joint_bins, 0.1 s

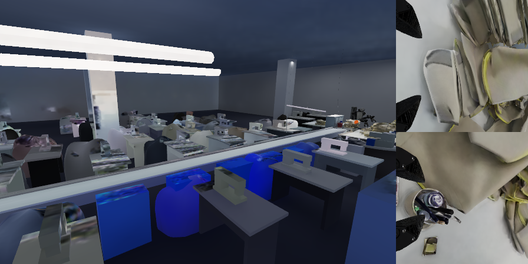R joints -26 -12 -3 -95 -62 57 -70, 590 -362 161, 53 -41 -74, -61 -79 0, 56. L joints 32 8 61 -139 0 45 -78, 267 449 233, 75 -31 -58, -38 -93 1, 92. Camera 5517 -7418 1355, -95 23 -21, 23 97 0

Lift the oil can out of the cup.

126 126 130 135 131 125 134 129 128 128 128 128 128 128 128 255
